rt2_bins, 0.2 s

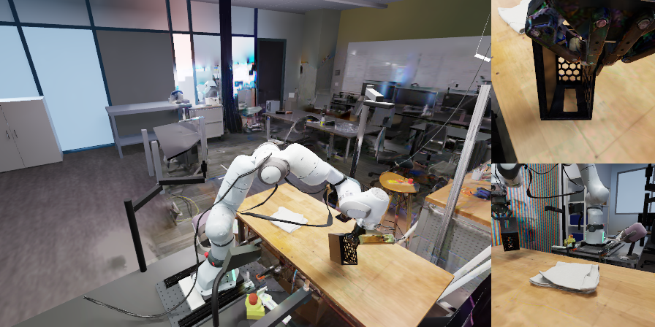R 532 -323 176, 11 20 -97, 85 -52 -1, 5. Camera -402 -784 1000, 51 76 -40, 83 -56 0

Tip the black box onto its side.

0 123 132 121 157 113 129 254
